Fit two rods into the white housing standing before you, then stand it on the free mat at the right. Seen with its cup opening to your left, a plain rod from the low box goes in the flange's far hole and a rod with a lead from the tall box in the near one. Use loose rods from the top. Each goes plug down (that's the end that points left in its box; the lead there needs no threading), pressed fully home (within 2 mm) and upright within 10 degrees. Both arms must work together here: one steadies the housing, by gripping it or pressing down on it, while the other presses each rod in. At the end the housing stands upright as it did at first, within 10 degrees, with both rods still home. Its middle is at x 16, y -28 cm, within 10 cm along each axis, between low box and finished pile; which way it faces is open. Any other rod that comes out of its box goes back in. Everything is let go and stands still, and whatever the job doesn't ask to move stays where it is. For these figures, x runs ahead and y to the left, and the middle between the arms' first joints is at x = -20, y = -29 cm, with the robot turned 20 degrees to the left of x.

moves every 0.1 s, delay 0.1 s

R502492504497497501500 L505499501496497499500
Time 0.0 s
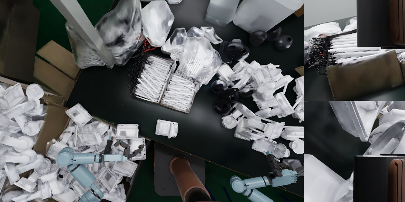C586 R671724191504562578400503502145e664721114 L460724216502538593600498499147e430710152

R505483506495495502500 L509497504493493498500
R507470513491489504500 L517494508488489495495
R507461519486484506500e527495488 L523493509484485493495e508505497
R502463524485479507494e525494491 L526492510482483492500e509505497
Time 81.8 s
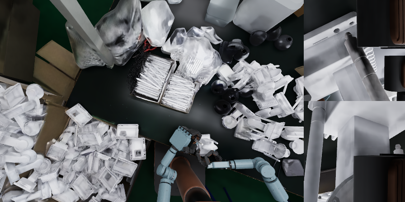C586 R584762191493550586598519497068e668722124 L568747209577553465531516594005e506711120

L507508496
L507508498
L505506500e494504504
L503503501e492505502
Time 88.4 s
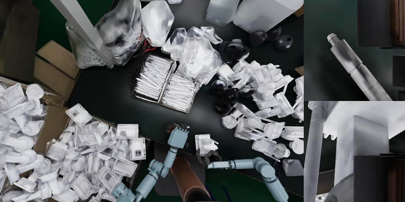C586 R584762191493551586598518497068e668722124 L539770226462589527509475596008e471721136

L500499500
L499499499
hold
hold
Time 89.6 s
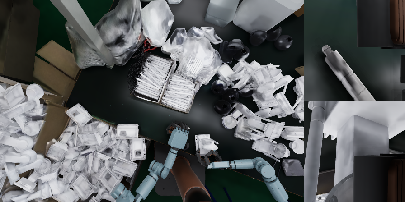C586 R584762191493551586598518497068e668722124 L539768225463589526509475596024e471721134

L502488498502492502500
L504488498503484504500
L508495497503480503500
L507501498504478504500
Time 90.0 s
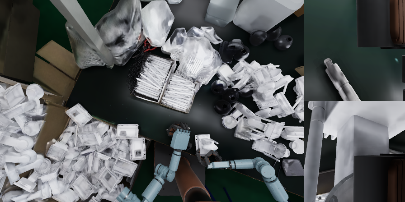C586 R584762191493551586598518497068e668722124 L539764225455586523495472596026e481720130

L506504499502488503500
L505504501
L500503501
hold
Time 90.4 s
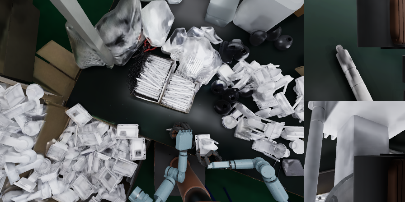C586 R584762191493551586598518497068e668722124 L541766224449584518482469593026e495715132

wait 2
L499501500
L500501501
L500501502499501500500
L500502502
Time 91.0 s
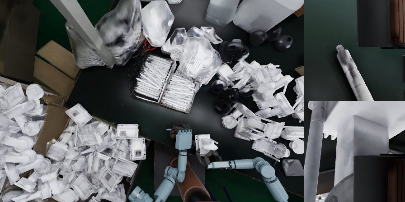C586 R584762191493551586598518497068e668722124 L541766225449584518482469593026e495715133

L500502501
L499503501500501500500
L499503502
L499502502499501500500
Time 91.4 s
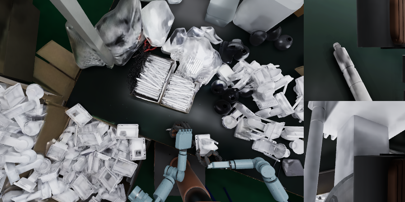C586 R584762191493551586598518497068e668722124 L541767225450584518483470594026e495715133

L500502501
L500502501500501500500
L500503501500501500496
L500503501
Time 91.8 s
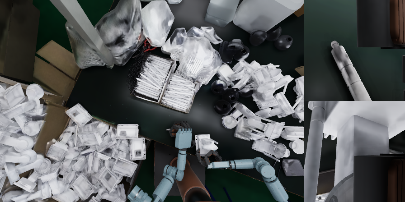C586 R584762191493551586598518497068e668722124 L541767226450585518484471594026e494716134

L500503500
L500502501
L500502501
L499502500
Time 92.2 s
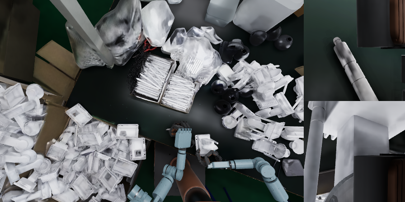C586 R584762191493551586598518497068e668722124 L541769226450585518485471594024e494716135

L499503500
L499503500
L500502500
L499502500
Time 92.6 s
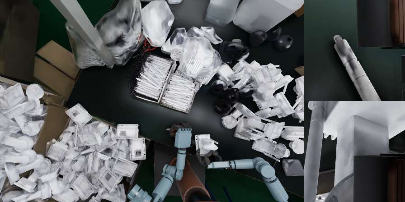C586 R584762191493551586598518497068e668722124 L541769226450585519485470594022e494716135

L499503499
L499502499
L499502499
L499503499
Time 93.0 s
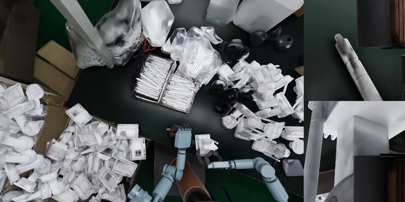C586 R584762191493551586598518497068e668722124 L541769226450585519485470594022e494715135

L499503500
L499503500
L499503499
L500500500
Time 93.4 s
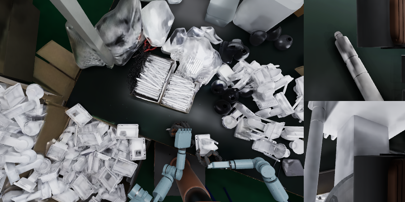C586 R584762191493551586598518497068e668722124 L541770226451585519485470594021e495715136

L500500500
hold
hold
L499502500500500500496
L499503500
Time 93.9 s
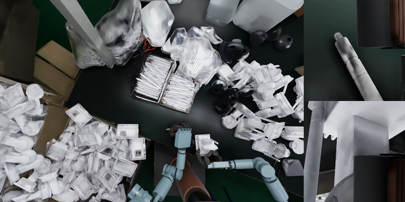C586 R584762191493551586598518497068e668722124 L541770226450585519485470594022e495715136

L499504500500500500493
L499503500
L499502501500500500493
L499502501500500500495
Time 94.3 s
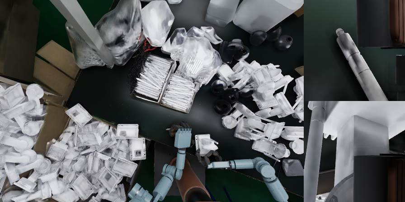C586 R584762191493551586598518497068e668722124 L541770226451585520485469594012e495715137

hold
hold
L500496500
L500490500
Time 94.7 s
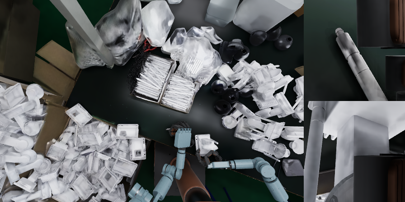C586 R584762191493551586598518497068e668722124 L541771226451585520485469594006e495715138

L500485500
L500481500
L500481500
L500482500
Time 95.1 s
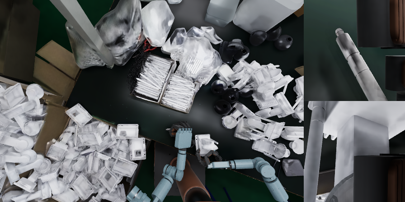C586 R584762191493551586598518497068e668722124 L541764227450584519485470594006e492716132

L500490499
hold
hold
hold
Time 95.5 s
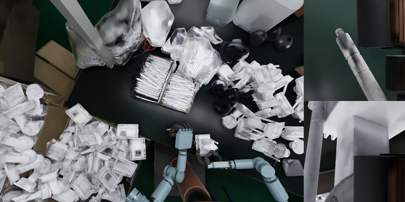C586 R584762191493551586598518497068e668722124 L541760227451585519484470594006e491717129

hold
L502492501498504500500
L504483503497508499500
L506469503495515497500
L508459503493520496500
L507456500491522492500
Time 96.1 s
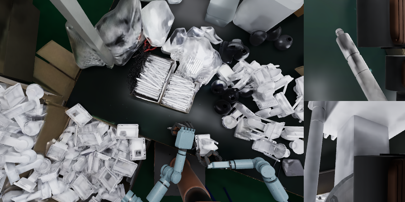C586 R584762191493551586598518497068e668722124 L543751228456587521501477597006e485719125

L506460498489521491500
L502475498494512494500
L499482493492510491500
L501479488487516488500
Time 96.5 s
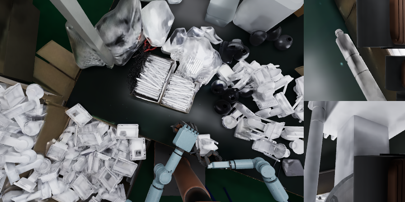C586 R584762191493551586598518497068e668722124 L546737226471594519526488596006e487719120

L499481485485515486500
L499486483485515486500
L503491479483515487500
L507495476482514488500
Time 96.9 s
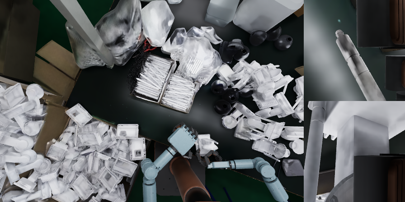C586 R584762191493551586598518497068e668722124 L547731219492600502545501589006e493718123

L521497477480508489500
L534500478477504491500
L534502487481496488500e528488493
L527505497485487485500e525488478
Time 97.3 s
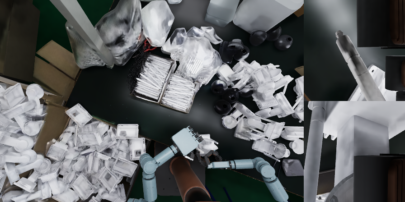C586 R584762191493551586598518497068e668722124 L557730208510594468557521579006e495717129

L515509498487486480500
L505510499491487478500
L499513499492487477500
L498513498493487476500e500498483
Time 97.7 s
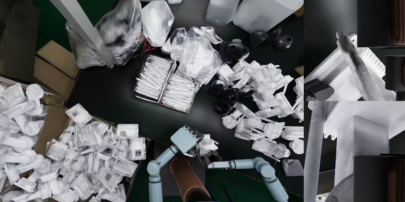C586 R584762191493551586598518497068e668722124 L562733208543581460547518586006e501713120

L499515499494488476500e502498492
L501516499495491476500
L508519503496494483500
L515521508497496491500
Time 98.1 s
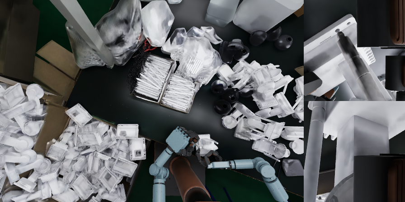C586 R584762191493551586598518497068e668722124 L561739207571560463538511592006e503712117

L516516507499498495500
L514512507
L508506504e495503508
L502501501e494504500
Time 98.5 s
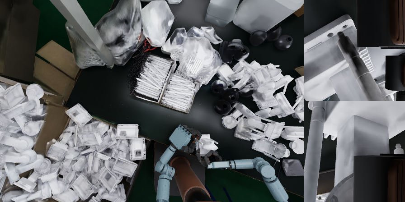C586 R584762191493551586598518497068e668722124 L568746210577553465536510593006e506711126

hold
hold
hold
L502503499
L504506498499499500500
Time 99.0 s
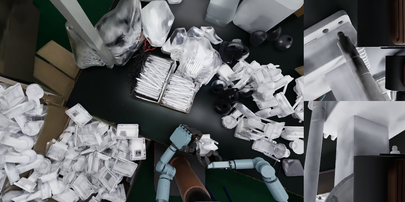C586 R584762191493551586598518497068e668722124 L568746211578552465535510593006e505712126

L505506498
L504506497498499500500
L503505498e496502498
L503504498e494503499
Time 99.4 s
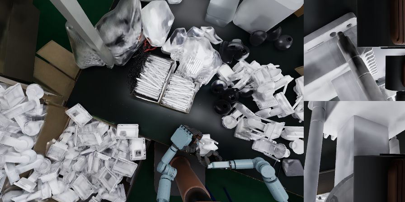C586 R584762191493551586598518497068e668722124 L570749210578552465534511593006e506711127

L503504497
L503503499
L502502499
L502501499
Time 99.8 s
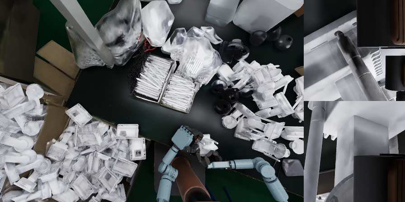C586 R584762191493551586598518497068e668722124 L571750209578552465534512593006e505712127

L501502499
L501502499e494503500
Le494503499
hold
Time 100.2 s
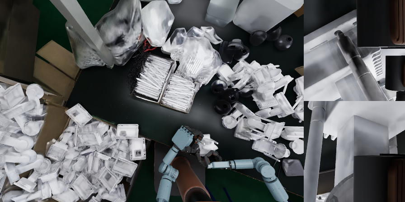C586 R584762191493551586598518497068e668722124 L572751209578552465534512593006e504712127

hold
hold
L500501500
L501502500
hold
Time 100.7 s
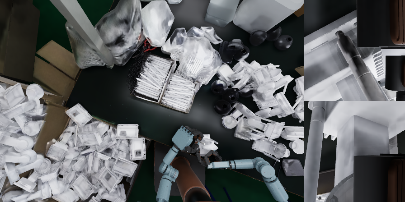C586 R584762191493551586598518497068e668722124 L572751208578552465534512593006e503712127

L501501500
L501502500
L501502500
L502501500
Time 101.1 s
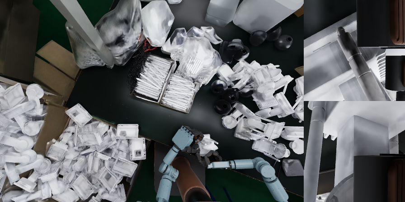C586 R584762191493551586598518497068e668722124 L572752208578552465534512593006e503713128

L502501501e495503501
Le494503501
L501501499
L502501500
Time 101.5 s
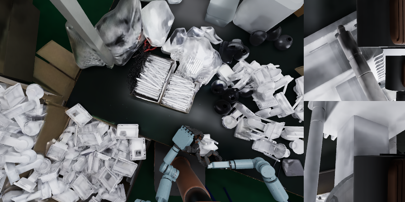C586 R584762191493551586598518497068e668722124 L573752209578552465534512593006e502713128

L502501500
L501502500
L500503500
L500500500
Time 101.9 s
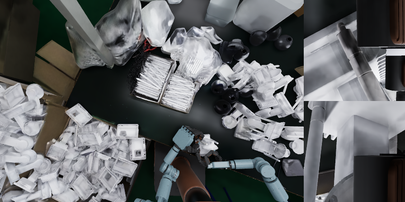C586 R584762191493551586598518497068e668722124 L573753208578552465534512593005e502713129

L500500500
hold
hold
hold
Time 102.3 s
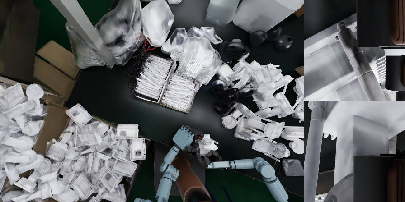C586 R584762191493551586598518497068e668722124 L573753209578552465534512593005e502713130

hold
L497500500
L494501501
L494503501
L495504501
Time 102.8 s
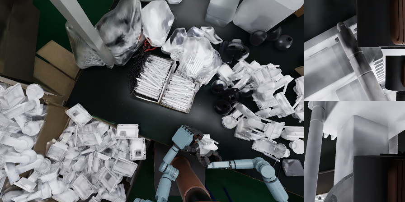C586 R584762191493551586598518497068e668722124 L572753209578552465534512593005e502713130

L496504501
L496504501
L495503501
L493502501
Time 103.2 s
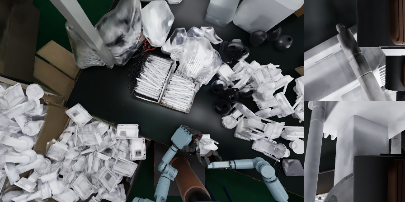C586 R584762191493551586598518497068e668722124 L571754209578551465535511593005e501714131

L491501502
L490500502
L491499501
L492500501
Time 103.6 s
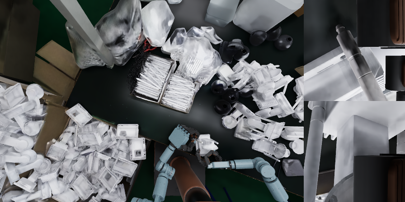C586 R584762191493551586598518497068e668722124 L567754210578552465534511593005e499715130

L496497501
L500493500
L504490499e497501490
L507488499e498500490
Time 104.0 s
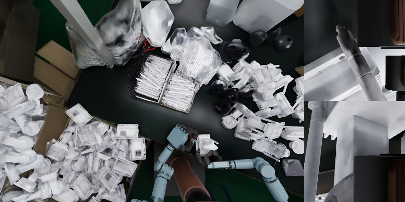C586 R584762191493551586598518497068e668722124 L566752210578552465534512593005e498715128

L508490498
L507494498
L504497499
hold
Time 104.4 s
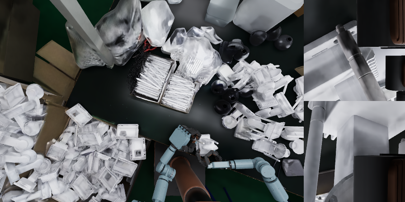C586 R584762191493551586598518497068e668722124 L568750210578552465534512593006e498715125

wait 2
L500501500
L499502500
L499502500
L499502500
